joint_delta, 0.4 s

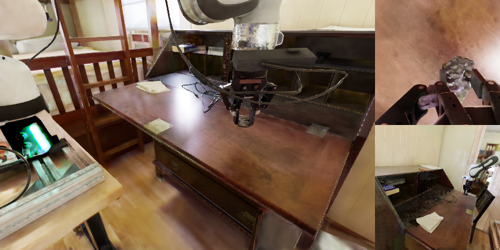R joints -89 27 39 -117 -24 139 -79, 374 -466 57, 2 -1 -100, -69 72 -2, 37. Camera -38 -641 274, 65 59 -48, 66 -75 -2

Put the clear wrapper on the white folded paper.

R485400557444574478513463
